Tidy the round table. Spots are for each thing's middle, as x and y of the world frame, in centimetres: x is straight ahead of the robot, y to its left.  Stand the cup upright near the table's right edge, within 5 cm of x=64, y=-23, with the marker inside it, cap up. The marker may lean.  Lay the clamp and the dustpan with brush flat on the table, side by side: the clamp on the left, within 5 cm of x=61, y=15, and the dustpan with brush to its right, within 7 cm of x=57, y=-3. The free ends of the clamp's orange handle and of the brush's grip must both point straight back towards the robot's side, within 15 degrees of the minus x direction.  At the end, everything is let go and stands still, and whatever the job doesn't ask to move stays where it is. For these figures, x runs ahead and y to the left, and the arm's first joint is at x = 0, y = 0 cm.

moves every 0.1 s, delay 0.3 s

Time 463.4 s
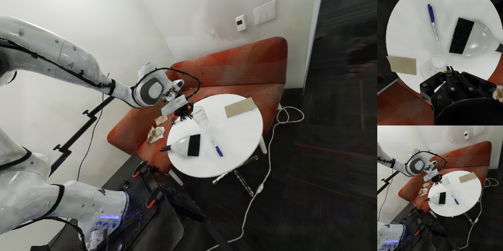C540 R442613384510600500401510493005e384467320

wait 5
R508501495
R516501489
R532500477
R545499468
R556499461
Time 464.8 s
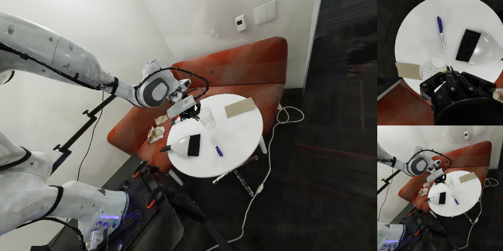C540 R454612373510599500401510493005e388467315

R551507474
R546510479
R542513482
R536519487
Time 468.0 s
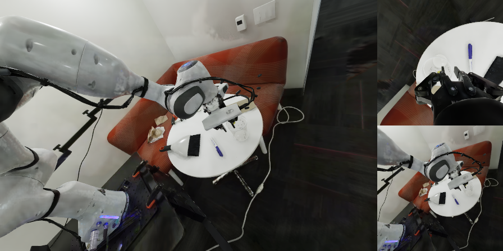C540 R487622351510599501401510493037e405480305

R498499499
R498499499
R498499499
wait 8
R501492500
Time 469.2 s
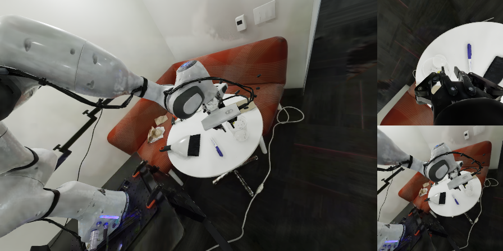C540 R486621351510600501401510493037e405480305

R501484500
R498467498501499500500
R494452496502498501500
R476457483511493506500
R459467470519487510500
R449494458525482513500
R447515452527481513500
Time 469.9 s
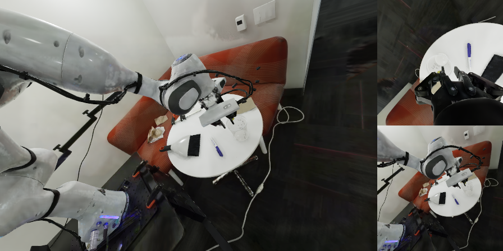C540 R487614351512599503401512493037e402476302

R456534462524483510500
R466544477521485508500
R481546496516489504500
R493545509513493502500
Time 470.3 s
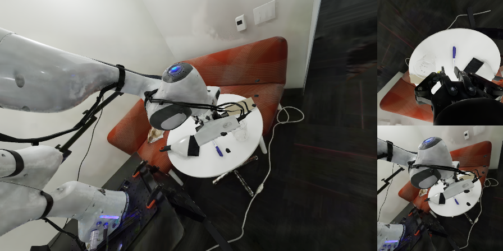C540 R473611338496597525402501481037e400470284

R503536515509495500500
R509527516507497499500
R514515513505498498500
R516508510504498498500
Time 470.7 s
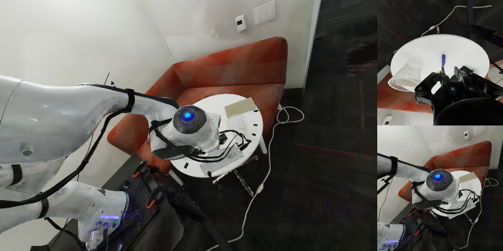C540 R463624331487592536404497472037e405476270

R515503508503498498500
R515502507503497498500
R514502507503497498500
R513502507503498498500
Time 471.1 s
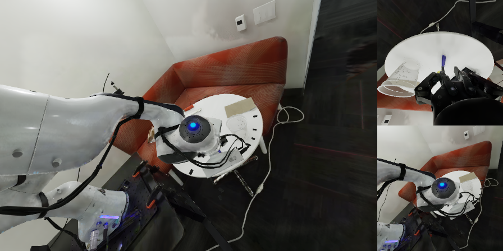C540 R463629333486591538404497472037e408481269

R510502507502498499500
R506502505
R503502503
hold
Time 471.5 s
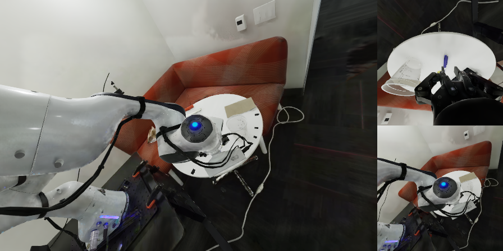C540 R465629334487591539404499471037e409482268

hold
R498499499
R498498499
R498498499
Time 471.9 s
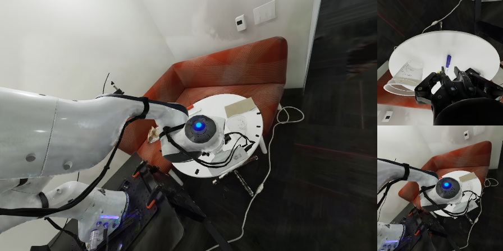C540 R467630335488591541405501470037e410484268

R498498499
R499498499
R499498499
R499498499
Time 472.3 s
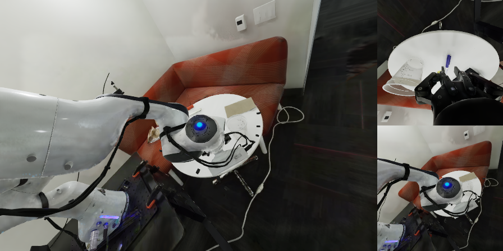C540 R467630335487590541405500470037e410484268

R499498499
R499506499
R498515500
R497526501500502500500
R497537502
R499538503
R502536503500503499500
R505526503500503498500
R507518502500503498500
